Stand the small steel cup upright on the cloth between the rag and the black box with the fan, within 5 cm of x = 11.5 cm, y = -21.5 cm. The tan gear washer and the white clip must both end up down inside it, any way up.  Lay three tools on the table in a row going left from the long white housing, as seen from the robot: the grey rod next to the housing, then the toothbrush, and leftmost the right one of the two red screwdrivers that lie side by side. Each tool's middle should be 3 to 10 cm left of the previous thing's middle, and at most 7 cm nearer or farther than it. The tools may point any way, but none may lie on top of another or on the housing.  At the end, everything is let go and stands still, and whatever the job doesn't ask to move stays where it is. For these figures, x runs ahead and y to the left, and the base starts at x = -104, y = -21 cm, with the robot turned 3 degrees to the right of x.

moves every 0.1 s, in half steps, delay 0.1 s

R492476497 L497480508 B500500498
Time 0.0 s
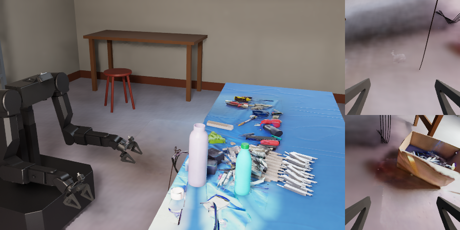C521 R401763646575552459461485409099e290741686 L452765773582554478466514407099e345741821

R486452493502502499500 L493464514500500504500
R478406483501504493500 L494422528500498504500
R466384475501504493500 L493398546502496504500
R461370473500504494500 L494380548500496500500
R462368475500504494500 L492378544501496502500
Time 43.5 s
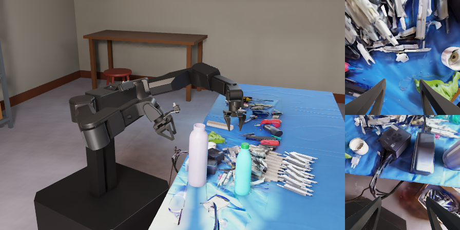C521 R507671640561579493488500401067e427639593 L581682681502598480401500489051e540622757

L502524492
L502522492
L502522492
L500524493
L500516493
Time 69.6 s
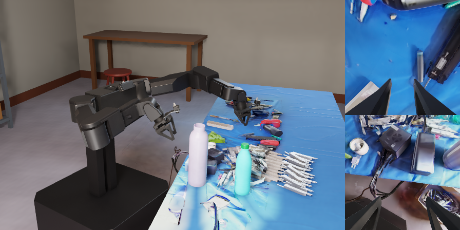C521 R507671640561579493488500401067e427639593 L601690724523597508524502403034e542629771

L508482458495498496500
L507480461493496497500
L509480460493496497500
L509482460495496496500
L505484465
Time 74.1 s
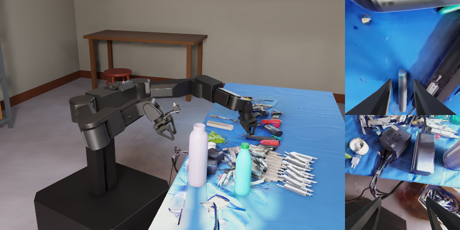C521 R507671640561579493488500401067e427639593 L609701717525597507530500404027e545639761

L499502503500500500480
L500500500500500500490
L499502498500500500490
L500502500500500500490
L499476503
L500450500
L493418517501510497490
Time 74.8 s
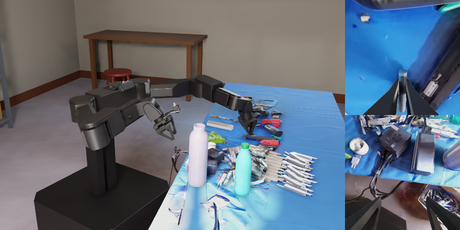C521 R507671640561579493488500401067e427639593 L608701717523597507530500404011e545638762

L488396535501520494490
L473428560501528494490
L468472576502530496490
L466506560503526501490
L466506556504526499490
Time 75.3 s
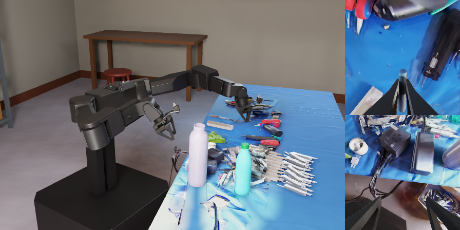C521 R507671640561579493487500401067e426639593 L603687726525597501511498401011e541628777

L462492553503532498490
L466488546501526497490
L469496560501524497490
L463500559502532499490
L466496553502522499490
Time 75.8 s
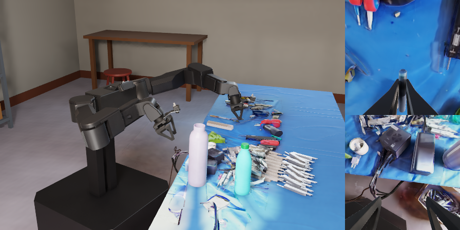C521 R507671640561579493488500401067e427639593 L595687737525597495486499401011e535629796

L469496558502520499490
L461498556502532499490
L466496550499524498490
L469504560500520500490
L464510557502530499490
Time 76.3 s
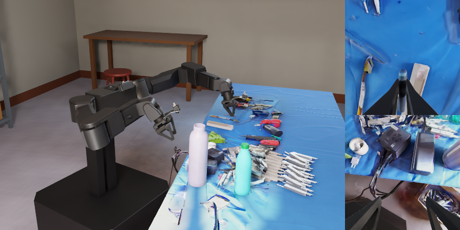C521 R507671640561579493488500401067e427639593 L588687749524597490464499407011e526632813

L467506547499522498490
L479528544500510500490
L486540522502510499490
L486546515503508501490
L485546520504506502490
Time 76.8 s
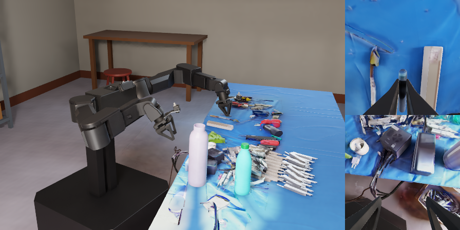C521 R508671641561579493488500401067e427639593 L583691757524596485450499414011e519635822

L490532517
L494526512
L495526506
L493530507
L492528506
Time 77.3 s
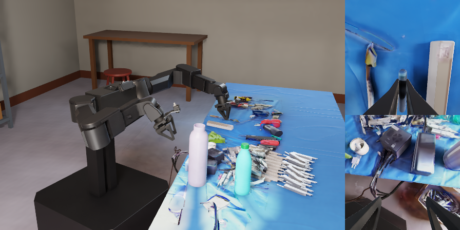C521 R508671641561579493488500401067e427639593 L582697759523596485448500414011e519637823

L493526505
L493526505
L493526505
L493520505
L493514505
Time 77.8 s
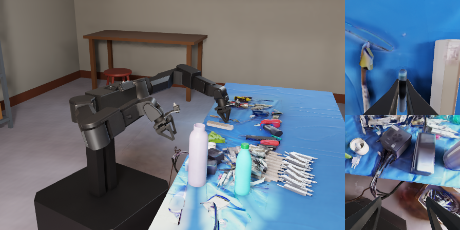C521 R508671641561579493488500401067e427639593 L582700759523596486448500414011e519637823

L495510503
L495508503
L495506503
L496504501
L497502502
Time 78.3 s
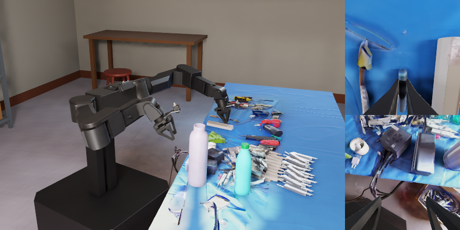C521 R508671641561579493488500401067e427639593 L581701759523596486448500414011e519637823

L497502502
L498504501
hold
L498502501500500500523
L498502501500500500523
L499502503500500500520
L501500497500500500505
L502498496
L502498496
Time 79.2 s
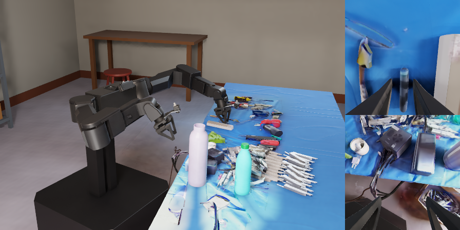C521 R508671641561579493488500401067e427639593 L581702760523596486448500414032e519637824

hold
L502478499
L502456499499498498500
L523424491493490486500
L541400482486486476500
L560418474486488476500
L573448472490490478500
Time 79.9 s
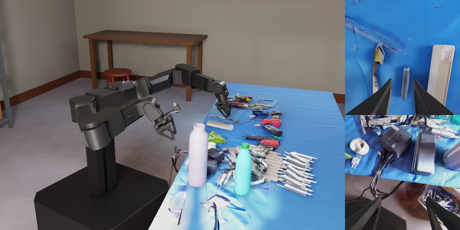C521 R508671641561579493488500401067e427639593 L584691760529595485455499411032e518636824

L578468473493488483500
L580474475494488485505
L580480479495488486505
L579480477494488487500e535504456
L581478476493486486500e535508456
